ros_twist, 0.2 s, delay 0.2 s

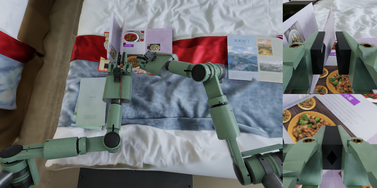R 671 2 18, 44 63 -64, 81 -58 -1, 0. L 635 66 106, 99 3 -17, 3 -100 -1, 12. Camera 302 -70 734, 27 7 -96, 7 -100 -6

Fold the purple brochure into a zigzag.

right_twist: {linear: {x: 0.000, y: 0.000, z: 0.000}, angular: {x: 0.00, y: 0.00, z: 0.00}}
right_gripper: {position: 0.000}
left_twist: {linear: {x: 0.002, y: -0.008, z: 0.173}, angular: {x: 0.01, y: -0.04, z: -0.01}}
left_gripper: {position: 0.052}
